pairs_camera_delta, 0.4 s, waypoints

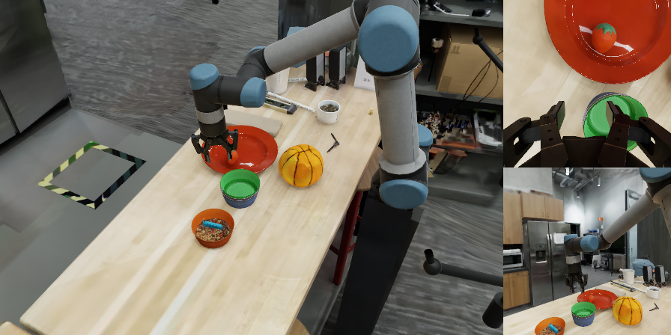R -99 -33 1396, 9 71 70, 99 -11 -1, 51. Camera 1051, 0 -73 -68

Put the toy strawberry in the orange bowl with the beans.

position x=+33 y=-50 z=+92 rotation rx=-1.1 ry=+2.4 rz=+8.4 grip=+13
